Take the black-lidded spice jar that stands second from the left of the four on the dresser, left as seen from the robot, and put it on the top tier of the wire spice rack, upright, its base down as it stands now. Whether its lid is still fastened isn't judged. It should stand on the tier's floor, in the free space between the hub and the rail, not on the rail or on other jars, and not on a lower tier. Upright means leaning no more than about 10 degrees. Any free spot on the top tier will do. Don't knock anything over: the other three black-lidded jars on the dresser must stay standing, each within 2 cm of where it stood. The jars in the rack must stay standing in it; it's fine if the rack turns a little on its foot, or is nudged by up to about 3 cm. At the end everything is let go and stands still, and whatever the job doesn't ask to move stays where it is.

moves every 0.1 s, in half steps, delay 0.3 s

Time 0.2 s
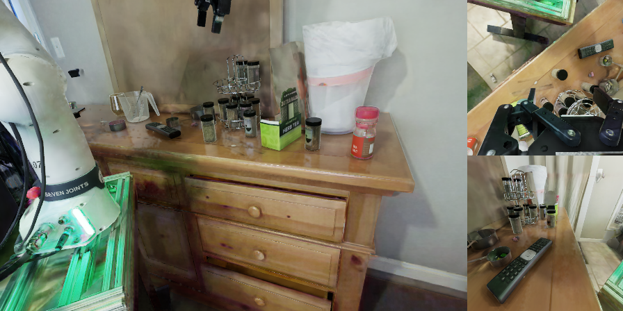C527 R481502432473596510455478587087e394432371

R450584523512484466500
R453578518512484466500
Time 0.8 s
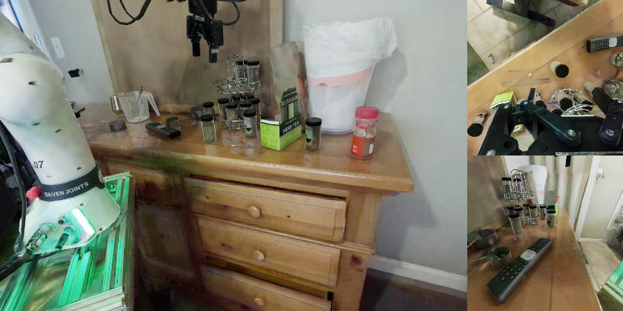C527 R475522441491599513442484580087e383434367

R467576517512482468500
R470576518512482468500
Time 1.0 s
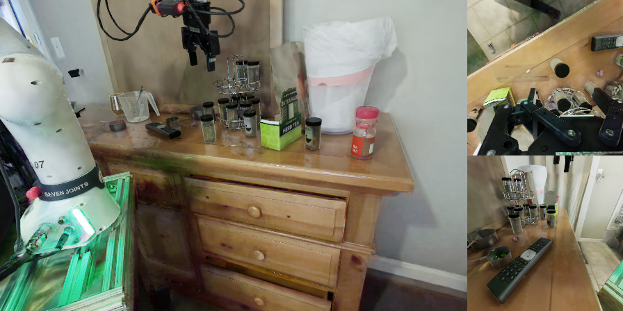C527 R472528443499599515438488577087e379435365

R475576517511484470500
R481570515510486475500
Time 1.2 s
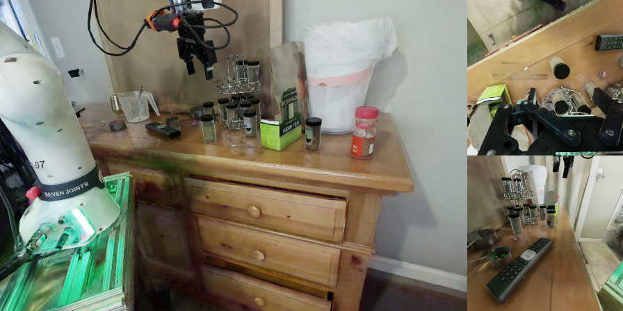C527 R470534445506598518434491574087e376435363

R487558512509488479500
R492548510506490484500
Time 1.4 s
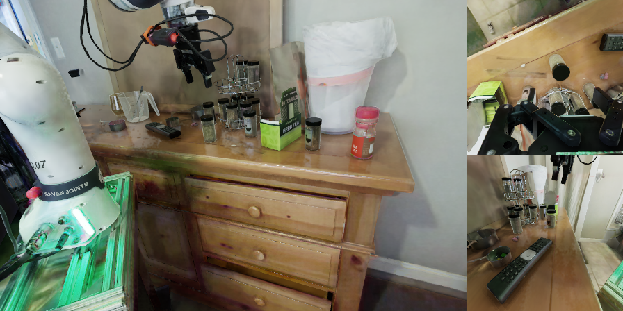C527 R469540447512597520430494572087e375436363

R495540512505492486500
R497530511504494491500
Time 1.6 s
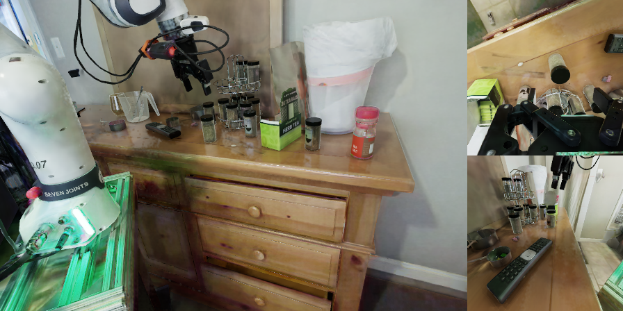C527 R468545448517596523428497570087e375436363

R499526511504496493500
R501522510503496497500
